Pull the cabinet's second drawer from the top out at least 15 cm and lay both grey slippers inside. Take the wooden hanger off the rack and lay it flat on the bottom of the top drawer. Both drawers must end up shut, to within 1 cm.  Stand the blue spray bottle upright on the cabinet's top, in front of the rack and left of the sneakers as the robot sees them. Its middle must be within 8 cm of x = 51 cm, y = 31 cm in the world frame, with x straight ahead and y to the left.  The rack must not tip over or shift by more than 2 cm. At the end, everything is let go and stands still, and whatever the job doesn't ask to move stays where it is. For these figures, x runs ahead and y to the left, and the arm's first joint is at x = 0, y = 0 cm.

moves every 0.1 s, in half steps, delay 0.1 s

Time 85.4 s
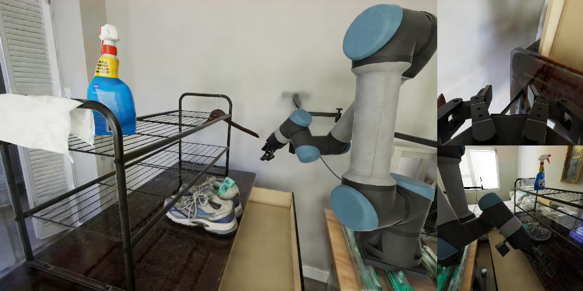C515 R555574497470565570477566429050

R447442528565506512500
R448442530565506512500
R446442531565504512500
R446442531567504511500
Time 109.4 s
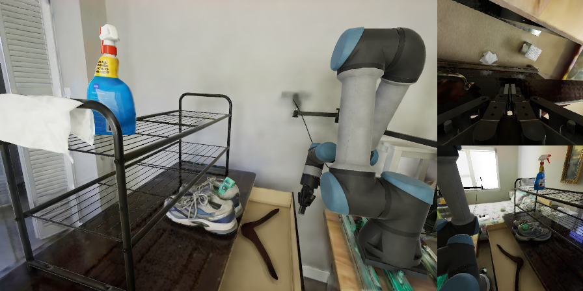C515 R595628451472587461500459409001

R493550497496506498499
R492538499497506500499
R488526501
R486514500
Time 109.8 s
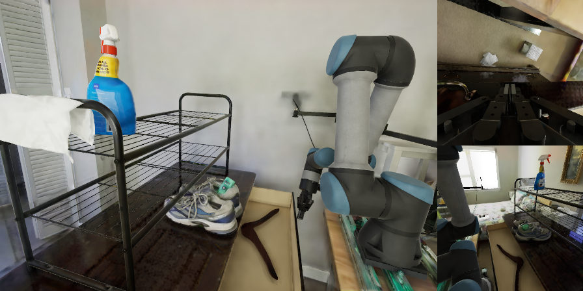C515 R594633451471587460498458409001

R482508503
R481504504
R482502506
R482500506
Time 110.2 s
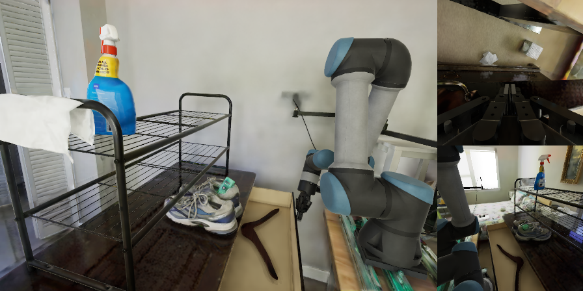C515 R592634451471587460497457410001

R482500506
R474500509500502503499
R465500510496506505499
R458500513494510509499
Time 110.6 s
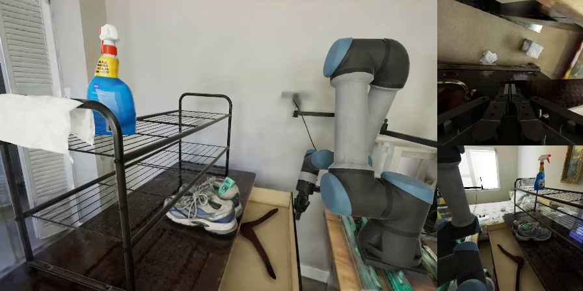C515 R590634451471587460497457410001

R452500515493512510499
R450500516491514511499
R452500515491514511499
R452500515491514511499
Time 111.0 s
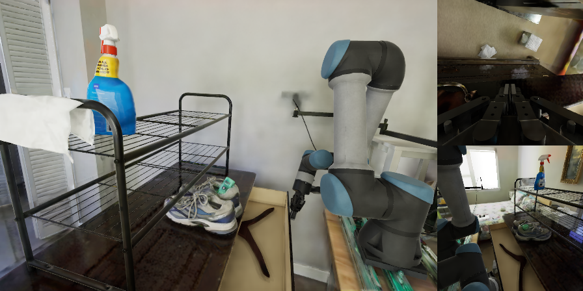C515 R585634453465584458494454412001

R452500515491514511499
R450500516489514513499
R448500517489514513499
R448500517489514513499
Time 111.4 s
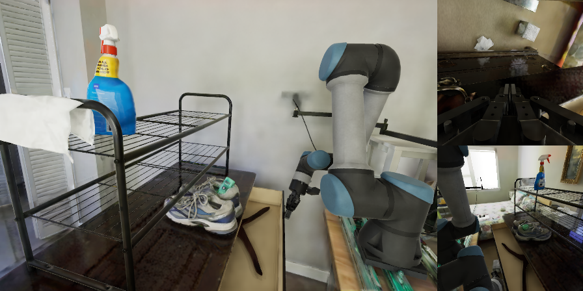C515 R580634455459580457491450414001

R453500516491514511499
R452500515491514511499
R452500515491514511499
R450500516491514511499
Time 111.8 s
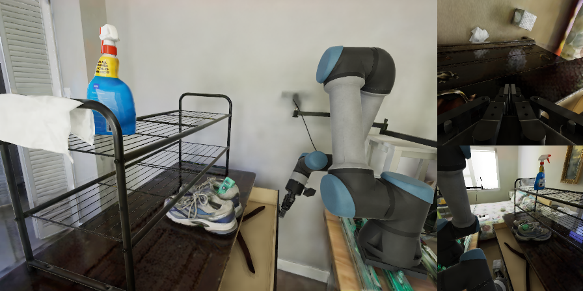C515 R574634456452576457489446417001

R448500517492514513499
R448500517490514514499
R452500515491514511499
R452500515491514511499
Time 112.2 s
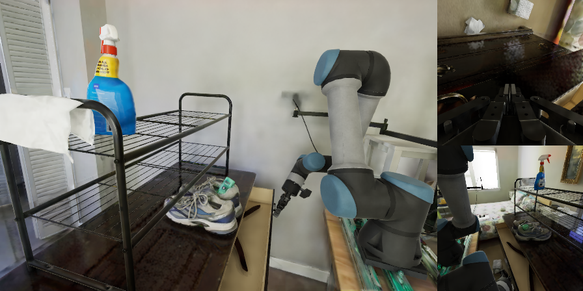C515 R568634458446572457487442420001

R452500515491514511499
R450500516491514511499
R448500517489514513499
R448498517489516513499
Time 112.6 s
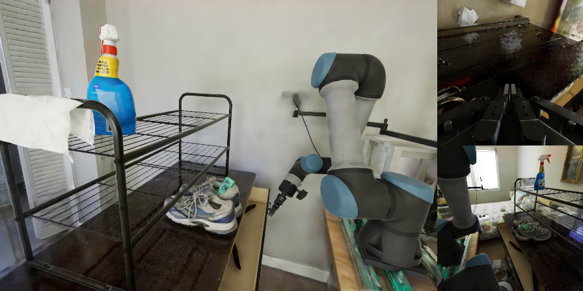C515 R563635459441568457485438423001

R453498516491514511499
R453498516491514511499
R453500516492514513499
R450500516492514513499
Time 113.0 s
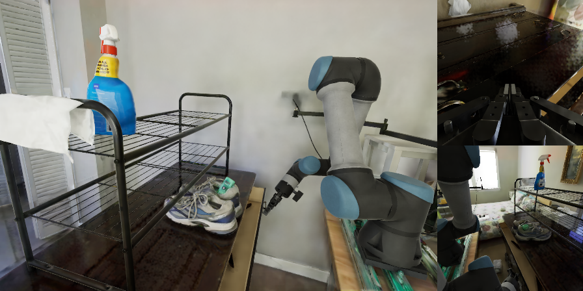C515 R558634461435563458483434427001

R450500516492514513499
R450500516491514511499
R454500515493514510499
R463500514494510509499
